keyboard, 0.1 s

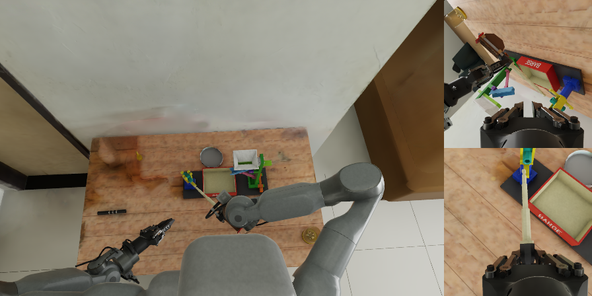R 1 1159 286, -21 95 23, 68 -3 73, 25. L -187 1074 227, 65 38 66, -71 62 34, 16. Camera 1272, 0 90 44, 100 0 0

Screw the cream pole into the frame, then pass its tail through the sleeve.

R> a2 w2 x25 L> x1
